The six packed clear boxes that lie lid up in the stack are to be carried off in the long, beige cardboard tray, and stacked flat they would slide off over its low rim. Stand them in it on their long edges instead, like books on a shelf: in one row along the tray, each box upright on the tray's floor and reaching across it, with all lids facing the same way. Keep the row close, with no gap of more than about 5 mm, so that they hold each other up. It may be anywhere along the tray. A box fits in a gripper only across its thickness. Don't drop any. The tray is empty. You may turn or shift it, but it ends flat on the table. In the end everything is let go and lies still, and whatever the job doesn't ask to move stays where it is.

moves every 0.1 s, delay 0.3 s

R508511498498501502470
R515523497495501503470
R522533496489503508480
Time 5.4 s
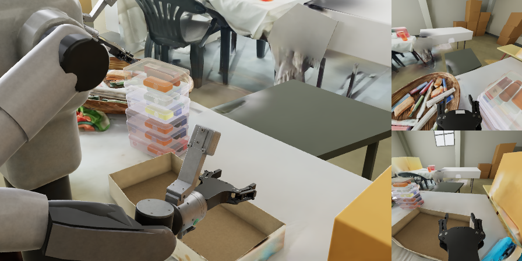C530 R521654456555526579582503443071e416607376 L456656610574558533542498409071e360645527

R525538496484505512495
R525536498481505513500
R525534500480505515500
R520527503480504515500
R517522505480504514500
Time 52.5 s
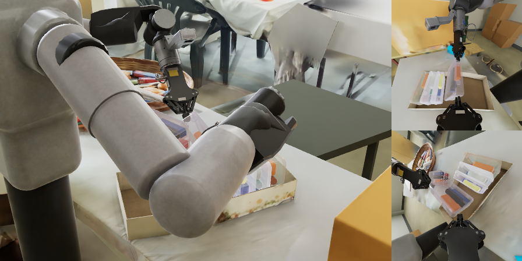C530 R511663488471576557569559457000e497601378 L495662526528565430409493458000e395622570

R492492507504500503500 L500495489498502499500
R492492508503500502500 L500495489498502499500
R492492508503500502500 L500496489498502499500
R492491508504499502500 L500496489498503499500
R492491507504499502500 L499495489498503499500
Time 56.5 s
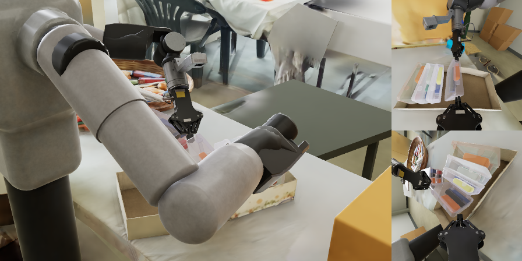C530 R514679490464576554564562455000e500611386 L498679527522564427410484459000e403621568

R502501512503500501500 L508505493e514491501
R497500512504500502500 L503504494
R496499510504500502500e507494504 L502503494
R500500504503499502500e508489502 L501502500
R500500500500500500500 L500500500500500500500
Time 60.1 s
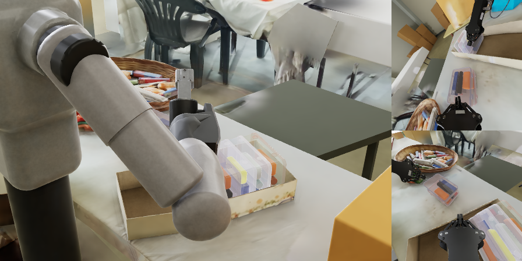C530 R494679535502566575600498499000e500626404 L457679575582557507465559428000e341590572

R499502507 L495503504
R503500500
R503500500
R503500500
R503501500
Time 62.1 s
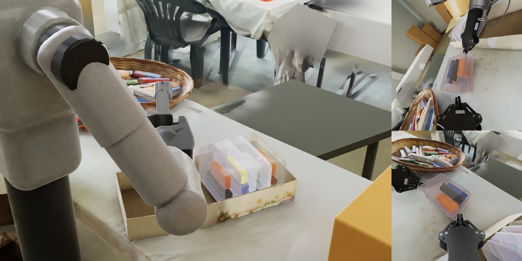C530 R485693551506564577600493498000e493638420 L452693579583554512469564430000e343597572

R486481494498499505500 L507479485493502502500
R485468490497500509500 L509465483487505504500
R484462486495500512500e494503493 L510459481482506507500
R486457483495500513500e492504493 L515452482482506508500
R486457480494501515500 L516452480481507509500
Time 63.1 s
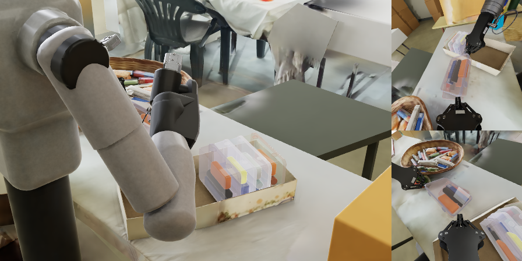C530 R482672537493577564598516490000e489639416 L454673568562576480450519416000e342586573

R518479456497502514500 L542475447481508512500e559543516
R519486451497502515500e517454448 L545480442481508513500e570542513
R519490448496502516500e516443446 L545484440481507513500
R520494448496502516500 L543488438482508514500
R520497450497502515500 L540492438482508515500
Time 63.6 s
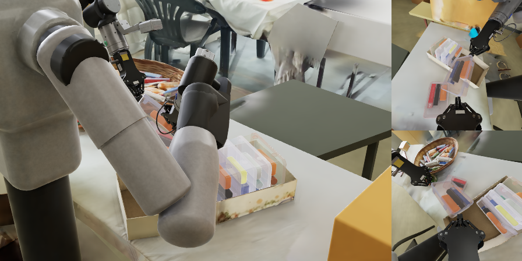C530 R489661516477578559590539483000e496627400 L466663551536580453445477420000e362600579

R517501458499502511500e506433469 L533495444486507510500
R514503465500501508500e509429480 L527496449490506506500e548501493
R504501480500499505500 L514494464493505502500e527497497
R496498496 L504493479496504499500
R492494505502500502500 L501493487497503499500
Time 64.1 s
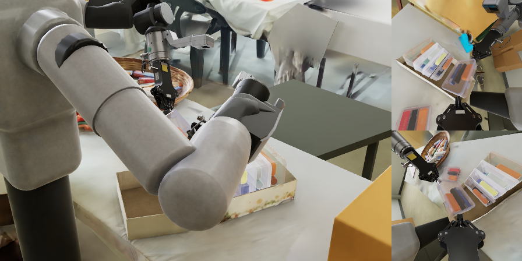C530 R501660490463574556579556477000e500599379 L484662528513574434450447431000e394609579

R492494506503500502500 L500493487497503499500
R492493506503499502500 L500493487497503499500
R491493506503499502500 L500493487497502499500
R491493506503499503500 L500493488497502499500
R492493506503499503500 L500493487497503499500
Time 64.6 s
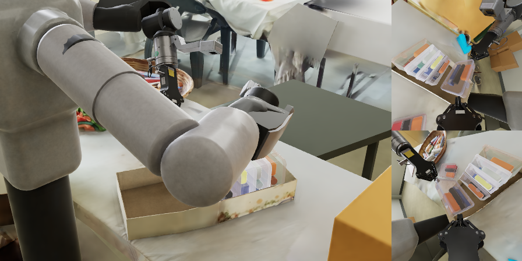C530 R503662486463575554579557475000e501589378 L486662524510573432450445433000e399608578

R492493506503499503500 L499493487497503499500
R492493506503499502500 L499493487497503499500
R492493506503499502500 L499493487496503499500
R492493506503499502500 L499493487496503499500
R492493506503499502500 L500493487497503499500
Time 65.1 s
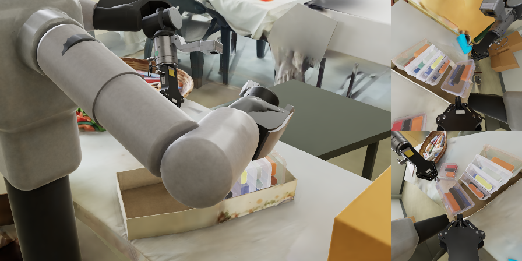C530 R503662486462575554579557476000e501590378 L486662524510573432450445433000e399608578

R492493506503499502500 L500493487497503499500
R492493506503499502500 L500493487497503499500
R495501507503499503500 L501501487496503500500
R499510508502499504500 L502509487496502500500
R501523510503500505500 L503524488497502501500
R503532512503500504500e499531512 L504536490497502501500e513505494
R503531513503500504500e501526514 L507535492496502501500e517503494
R504523516504500503500 L510528496498502500500
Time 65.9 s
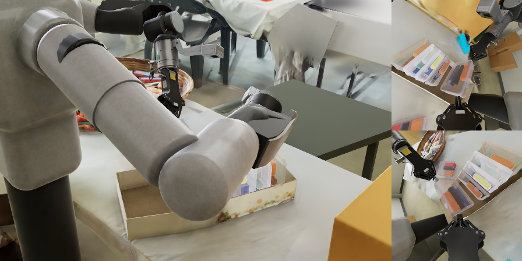C530 R504667486461575553578557476000e500596379 L487666523510572431450444434000e401609577

R506513516504500502500 L514516497
R506507515503500503500 L514509496497502500500
R502503513503499503500 L511505495497502499500
R498502511503499502500 L507504493
R495501509503499502500e504498504 L503502492
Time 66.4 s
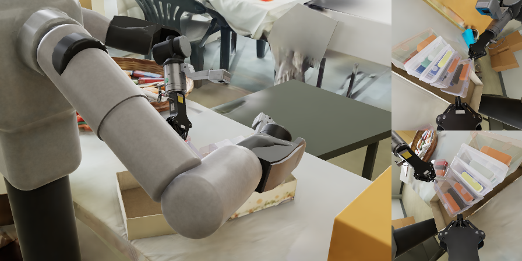C530 R510682488461575553577558475000e501608385 L491682525508572431451442434000e407611574

R495500507503499502500e504496503 L501502492
R501498502503499502500 L501501498497502499500e506494501
R505497499503500502500 L500501505e506491502
R506497495 L498499510
R506499491 L497499511
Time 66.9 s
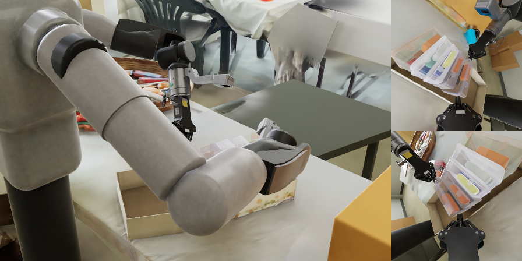C530 R512686489460574554577559476000e502609388 L493685526508571430450442435000e411611572

R503501493 L498499506
R500501497 L499500503
R499501498
R499501498
R499501499
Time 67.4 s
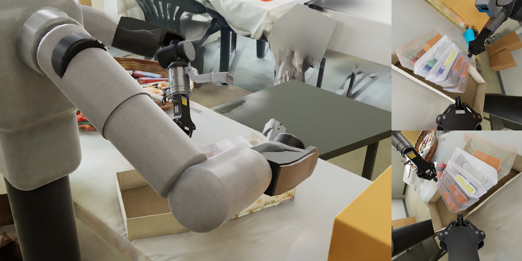C530 R515685488459572556576561477000e503607387 L493685529508570429449441437000e412609573

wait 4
R501487496500498498500 L495500505502500500500
R503475493500496497500 L490500509503500499500
R502468500501489492500 L484501515510499496500
R499467508501484487500 L481501518517499493500
R490470524502480485500 L476500518521500491500
R484475535502478484500 L474501518523500490500
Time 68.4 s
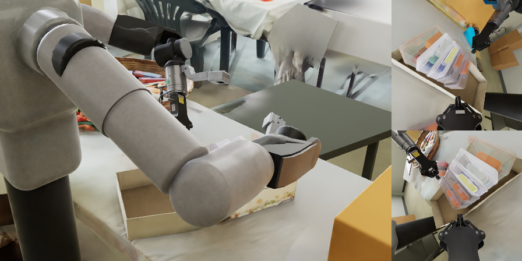C530 R515679486459574553579558481000e504604386 L490686533509573433449446434000e407608575

R475480550503476484500 L471501520523500489500
R473485558504476484500 L469502521524500489500
R468492564504476485500 L467503522524499490500
R468498565503476484500 L467503521524499490500
R468506562502476484500 L466504522524499490500
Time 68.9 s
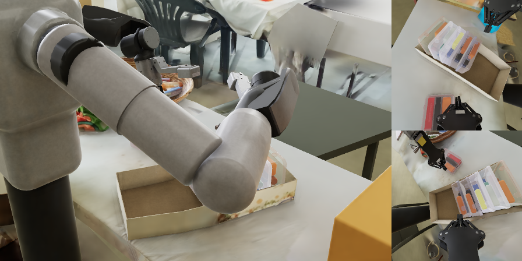C530 R509670499464586538593533513000e511606399 L480687547527591468443488419000e385605581

R469512560502476484500 L465506520523500491500
R472520554502476484500 L466507519523499491500
R475525548502476483500 L467507519523499491500
R480530538501478484500 L467508516523499491500
R482533531501480486500 L468509517523499491500
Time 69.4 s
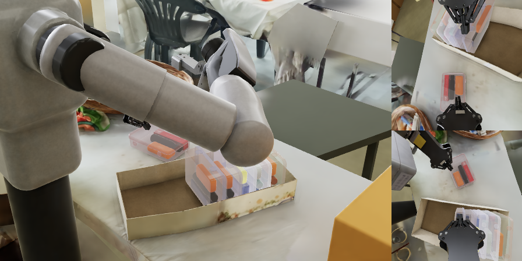C530 R496674530477594527585505552000e518610431 L466688563548587512448539424000e363602579

R488530522501487491500 L471512513520499492500
R490527516500492495500 L473513514519499493500e488514487
R496515509500497497500 L479513510512499496500e491511490
R496505503 L482513507505499499500
L492505504
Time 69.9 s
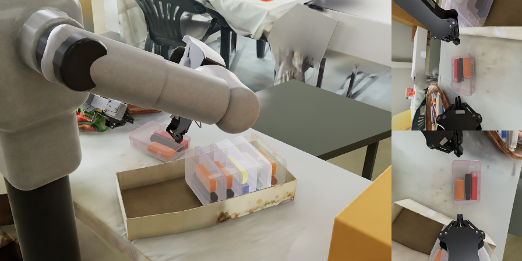C530 R489690546492597523563487577000e514610454 L454689576564561546463577449000e352603575

L496503501
hold
hold
hold
hold
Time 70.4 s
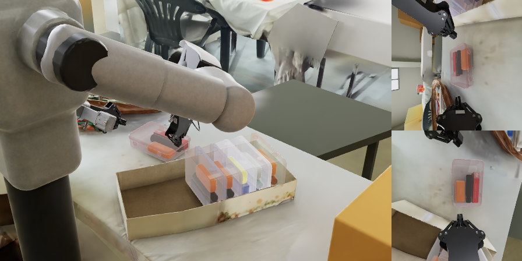C530 R488692547493597522561487578000e513612456 L448692579566555551465582455000e350606572

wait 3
R501511500500499500500 L501511498
R503522499 L502522496500498500500
R501527498 L502526495
R499525499 L502525497
R494515502 L504515497
R492507504 L507506495
R490501507 L510501493
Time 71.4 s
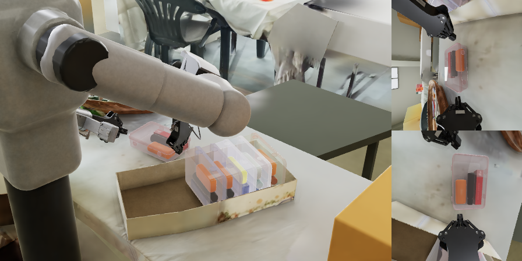C530 R489700548493597523561486578000e511614457 L449700577565555552466583455000e353611571

R490501507 L511500493
R491501506 L510499494
R488499506 L511498493
R488494506501498502500 L511493494
R489490507501497502500 L511489495498502498500
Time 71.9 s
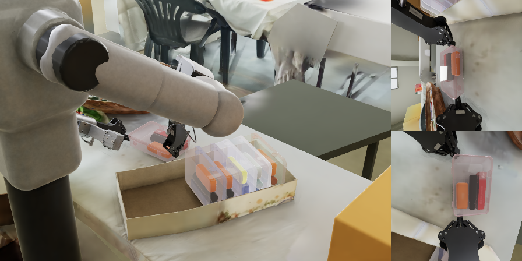C530 R487703550494597522561486578000e508616460 L451703576563556553465582455000e356615570

R489484508501498503500 L512483496497502498500
R489480509501499503500 L513478497497502498500
R489474508499502507500 L514472498492503500500
R488470507498505510500 L514468499488504503500
R490466506498509511500 L517461500484505504500
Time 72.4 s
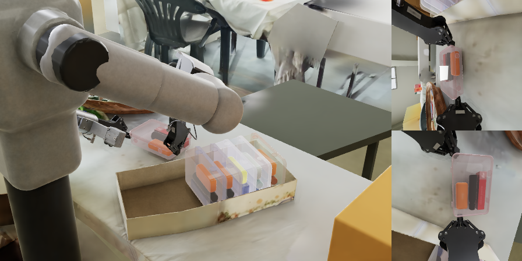C530 R487701551495598521562487577000e508615461 L452701577562558553463581455000e355613571

R489465502497511513500 L518458499481506505500
R488463497497512515500 L519452497481506506500
R488462493497512515500 L520450494482506506500
R487461485497512515500 L520449486483507506500e499485504
R484460480498511515500 L518449480483507507500e505491505
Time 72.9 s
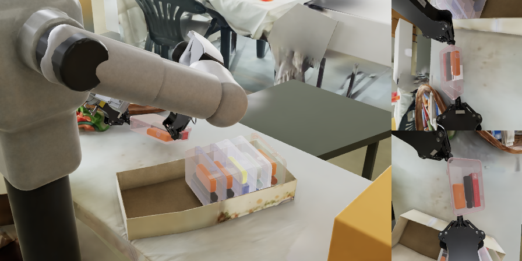C530 R486688550482597517575502566000e511611460 L452690578552579532449559437000e351598576

R481460469498511515500 L516450469483507508500
R480459461498511516500 L515451461483507509500
R486462454499510514500 L518456450483508510500
R488462446499512515500e521468437 L520460441482509510500
R494467438500513516500e512478423 L526469433482510511500
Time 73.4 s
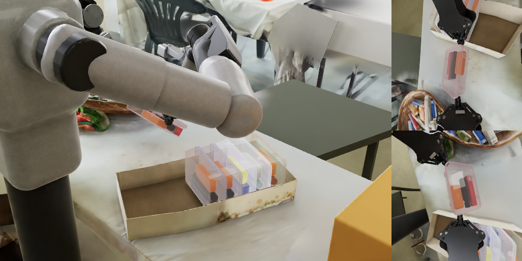C530 R481670539464591518586526543000e516609447 L453671572532595502436523427000e354590579

R500473439501513516500e501483418 L529477430483510513500
R510484447502513515500 L532487432483509514500
R516490452503513514500 L533493435483508515500
R521495455503510511500 L534498435487507512500e575498494
R523499457503507508500 L533501436490506509500e568499488
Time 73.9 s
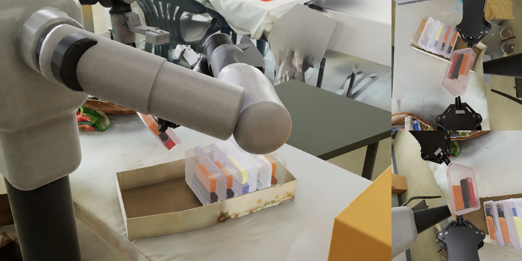C530 R480659509448582525585548522000e521597415 L461658548507597475429487431000e378591585

R519499466504504505500 L526502444494505505500
R517500473503501502500 L521501450496504501500
R507496489503500502500 L510498465496504500500
R498493503504500502500 L501495479496504501500
R494491508504499502500 L498494485496503501500
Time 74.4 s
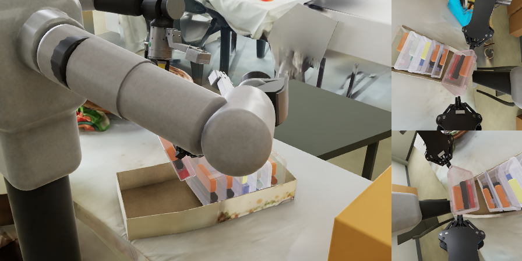C530 R491661485443575533581557511000e512587389 L476660525491593463430468436000e407592581

R493491508504499502500 L498494485496503500500
R493491508504498502500 L497493485496503500500
R493491508504498503500 L497493485496503500500
R493491508504499503500 L498493485496503500500
R493492508503499502500 L498494485496503500500
R493492508503499502500 L498494485496503500500
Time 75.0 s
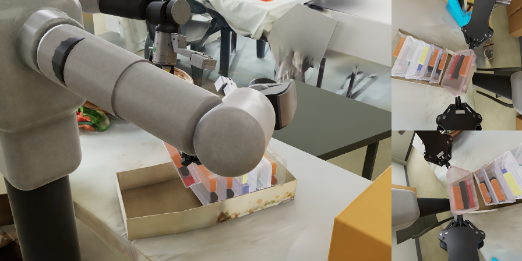C530 R494662481443575534581557510000e510586387 L478661521490592463430467437000e412592579

R493491508504498502500 L498494485496503500500
R493491508504498502500 L498493485496503500500
R493491508504498502500 L498493486496503500500
R493491508503499502500 L498493486496503500500
R497498510502499505500 L497500484495503502500
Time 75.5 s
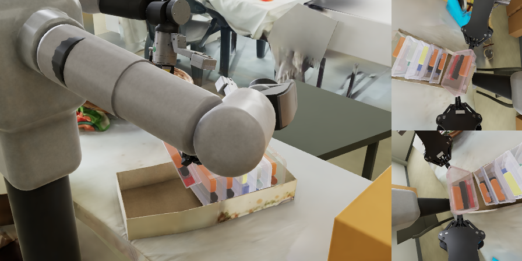C530 R494662481443575534581557510000e510586387 L478661521490592463430467437000e412592579

R500505511501499507500 L496507483493503505500
R502520512501499507500 L496522483493503506500
R502530512501498507500 L498533485494503505500e515507492
R502529513502498506500 L504532488495502503500e516504491
R502524515503499504500 L510526494497502501500
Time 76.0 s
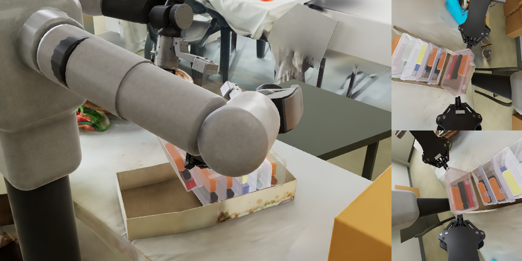C530 R496666482440573533579561508000e512588390 L477665520486591461431463438000e413593578

R503514514503499503500 L514516496498502499500
R503507514503498503500 L514509495497502500500
R501503513503499503500 L510505493497502500500e514493494
R498502512503499502500 L506504491e511491496
R495500510503499502500 L504501492
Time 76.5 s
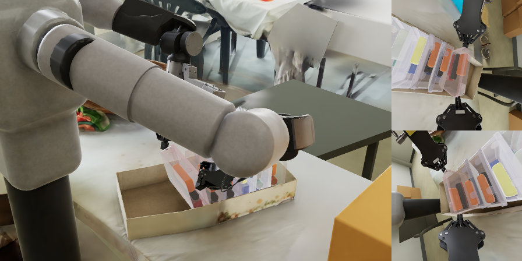C530 R502681484437571532577564508000e516595398 L481680521482589459432459439000e419596574

R495499508503499502500 L504500493498501499500
R499498503503499502500 L504499499497501499500
R503498499502499502500 L503499506497501499500
R505498495 L500498509e501488502
R507499492 L497498512e500486503
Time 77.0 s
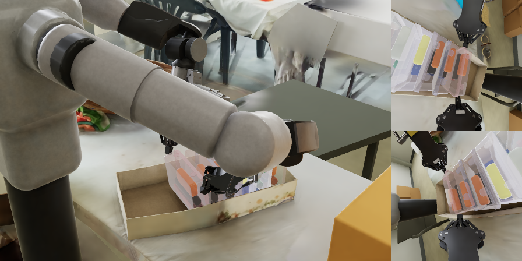C530 R504684485437571532577564509000e516597401 L483684523482589459432458440000e422594572

R505499494 L498499511
R503499498 L500499504
R502499500
R502499499
R502499499
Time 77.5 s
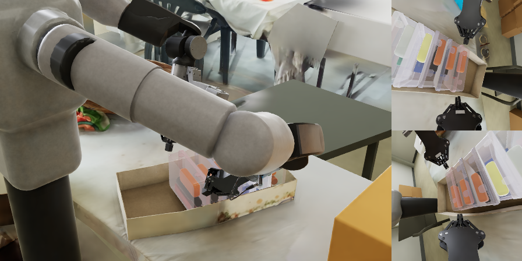C530 R505684484436570532575565510000e516596400 L482684526482588457431457442000e423592573

hold
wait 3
R501492498 L492500499500498499500
R502484496 L483500498500495498500
R505470492 L479501491500487496500
R508460488 L481501486501481493500
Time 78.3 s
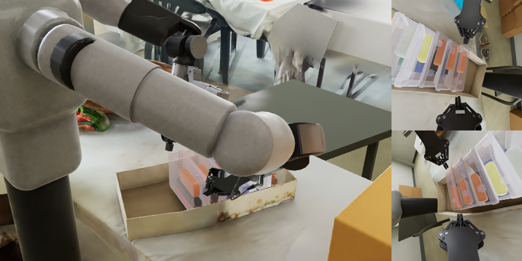C530 R505683483436569533575565510000e516596399 L482683526483589457431458441000e421592574

R513452482501500499533 L485504478500478492500
R514448478501500499533 L490507472500476491500
R513457483501500499540 L496513466499475490500e456552483
R510468488501500499540 L501516464499474490500e465546477
R505484494501500500533 L506521465501472490500e473545472
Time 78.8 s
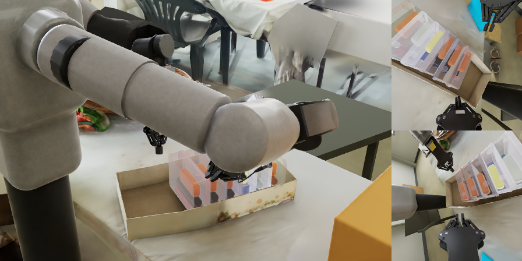C530 R508665476435569532575566511017e514588392 L477685522507591459448469420000e401604578

R503495499501501500518 L508523462500471490500e478547465
R500499501500500500506 L508524461499474491500e485544461
L508523463499478493500
L507517476499488496500
L503513485498496499500
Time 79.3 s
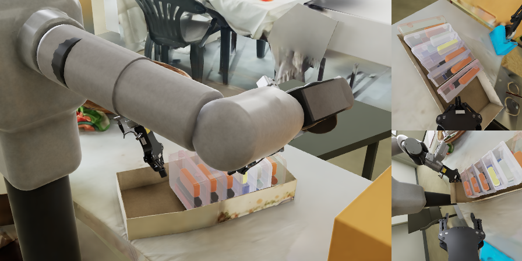C530 R511655471435569533575565511070e511584387 L481694509542587474486478404000e386626568

L509511496500497499500
L512513494500496499500
L512510497
L510506501
L511502505
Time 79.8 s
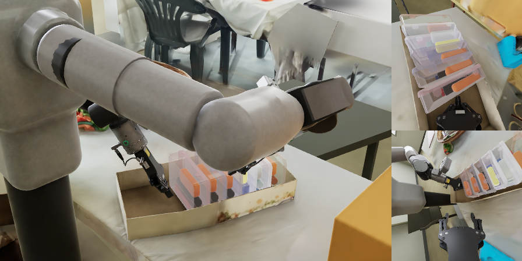C530 R511655471435569533575565511070e511584387 L486701501552584482502477403000e386636557

L512500506
L508499505
L505499503
Re501494500 L505498504
Re501494500 L504498504
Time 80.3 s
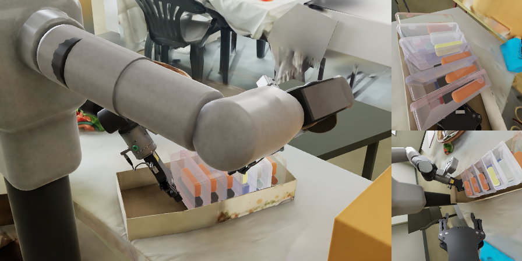C530 R511655471435569533575565511070e511584387 L491704501551584482503477403000e390637555

R502500500 L503498504e498502497
L503498503
L503498502
L502499502
L501499502
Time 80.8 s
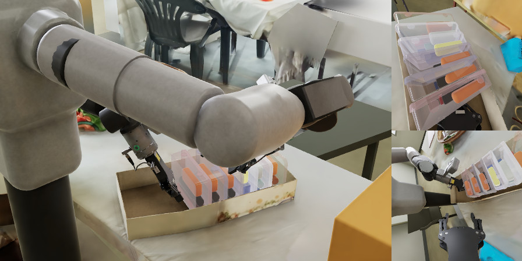C530 R511654471435569533575565511070e511583387 L491704501551584482503477403000e390637555

L501499502
hold
hold
hold
hold
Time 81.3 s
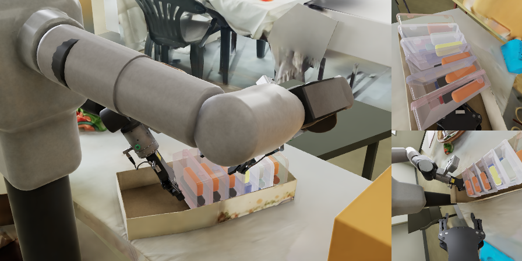C530 R511655471435569533575565511070e511583387 L492703502552584482503477403000e390637555

L495498497
L491495495
L486479493
L483465493
L486451497499501499514
L487445500499501499507
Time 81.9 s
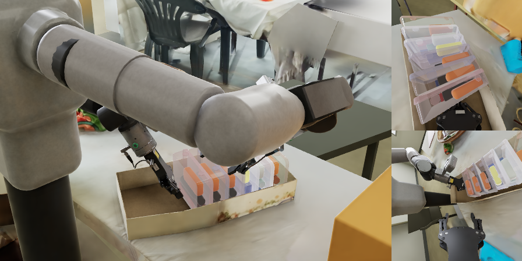C530 R511655471435569533575565511070e511583387 L490701502552584483504478402000e389637555

L489443508499500499540e492499502
L490442514500501499540e495496506
L492456513500500500540
L496466511500500499532
L497483505500501499520
